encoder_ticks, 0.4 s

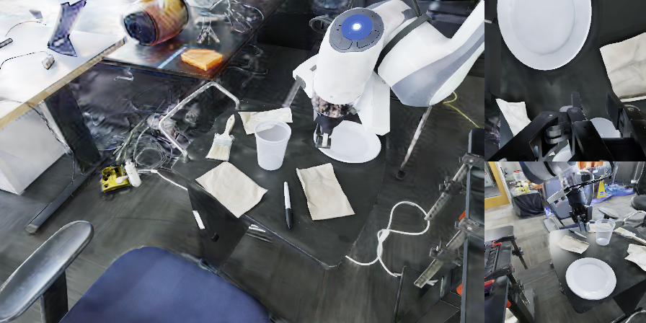R joints -5 26 9 -129 -61 146 39, 529 -12 126, 12 -43 -90, -27 86 -44, 32. Camera 427 585 599, 34 -63 -70, -88 -47 0
1993,2347,2155,582,1358,3704,2495,32

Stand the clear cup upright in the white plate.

1912,2390,2251,708,1592,3686,2246,32
